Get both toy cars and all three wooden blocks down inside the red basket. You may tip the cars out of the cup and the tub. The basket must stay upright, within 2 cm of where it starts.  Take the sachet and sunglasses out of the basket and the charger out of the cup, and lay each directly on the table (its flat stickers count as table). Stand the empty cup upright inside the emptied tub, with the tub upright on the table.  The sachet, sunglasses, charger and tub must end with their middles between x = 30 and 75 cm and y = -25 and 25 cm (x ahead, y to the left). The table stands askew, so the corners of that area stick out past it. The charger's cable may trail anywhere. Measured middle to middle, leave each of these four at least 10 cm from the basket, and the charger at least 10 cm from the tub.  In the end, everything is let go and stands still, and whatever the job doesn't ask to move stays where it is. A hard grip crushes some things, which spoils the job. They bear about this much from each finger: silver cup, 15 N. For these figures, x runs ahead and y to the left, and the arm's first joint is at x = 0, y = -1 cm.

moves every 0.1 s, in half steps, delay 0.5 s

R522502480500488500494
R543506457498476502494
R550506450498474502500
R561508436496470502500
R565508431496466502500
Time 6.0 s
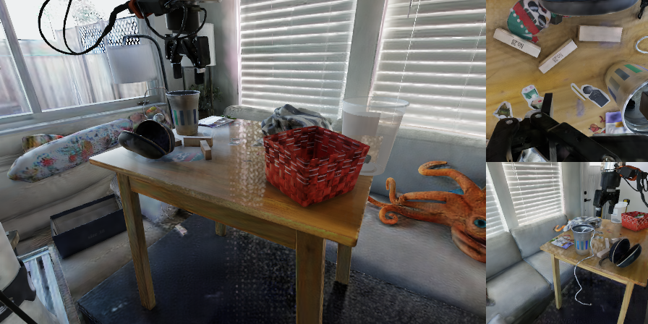C524 R462518415496600509429491570088e401438308

R563508431494464502500
R566508427494462502494
R566508425494460502494
R563506431494460502495
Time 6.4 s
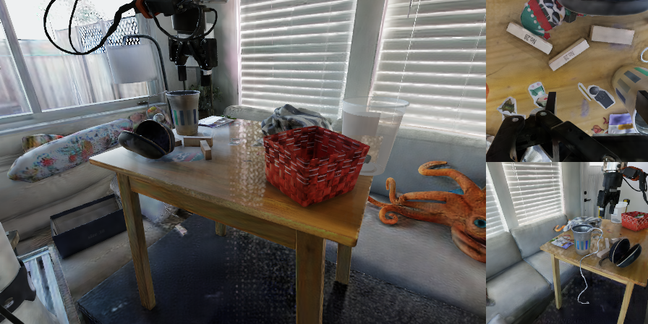C524 R467518411495600509423491564082e401438307

R566504429494460502500
R570502429494460502500
R567500435494462502500
R571500433494460502494
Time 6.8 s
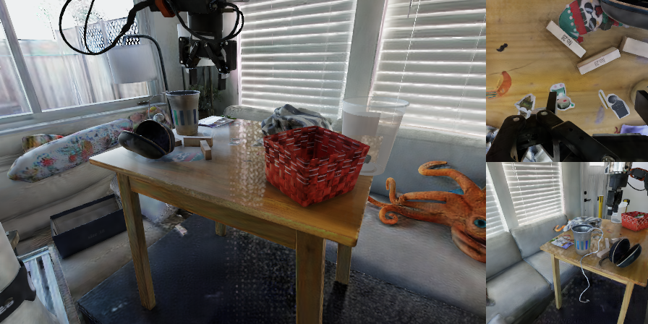C524 R477520402493600507414491550078e403438306

R573500433494460502494
R571500435494462504500
R573500433494462504500
R573500431494460504500
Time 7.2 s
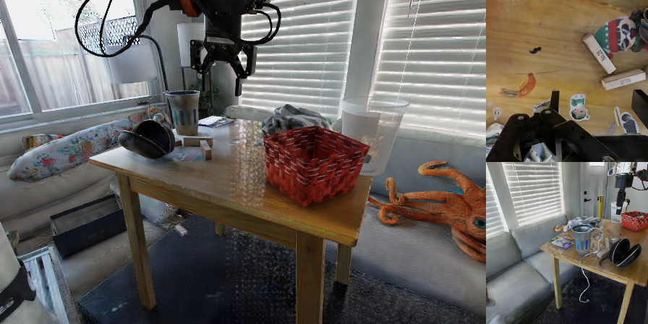C524 R486521391492600504406491533076e405438306

R571500435494460502500
R573500433494460502494
R573500431492460501494
R571500435492462503500
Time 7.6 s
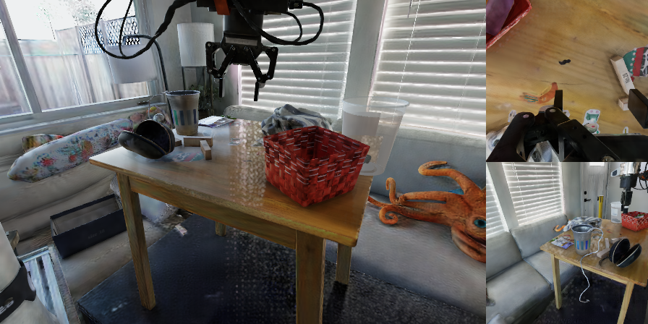C524 R495523382491600501402491516069e408438307

R573500433494462504500
R575500432494460504500
R573500433494462504500
R573500431494460504495
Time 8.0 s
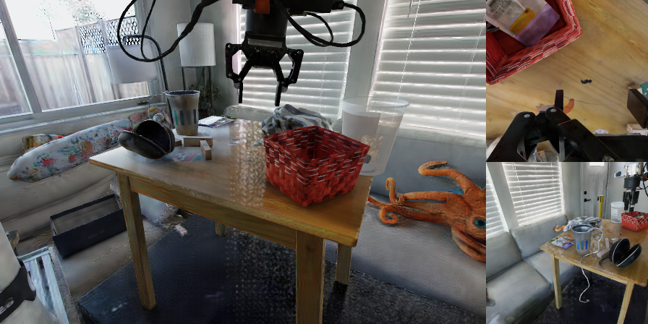C524 R505524372491600497400491497066e412438309

R571500435494462504495
R565498441494466504500
R554496452494472502500
R545496461494476502500
